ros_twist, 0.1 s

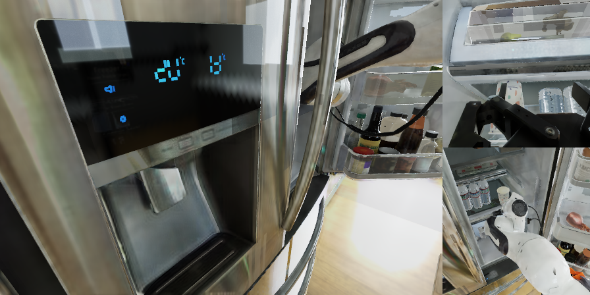R 758 -100 255, 73 -3 -68, 3 100 -1, 88. Camera 272 547 497, 67 -61 -43, -69 -72 -5

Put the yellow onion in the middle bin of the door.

twist: {linear: {x: -0.061, y: -0.043, z: 0.156}, angular: {x: 0.00, y: -0.12, z: -0.21}}
gripper: {position: 0.088}
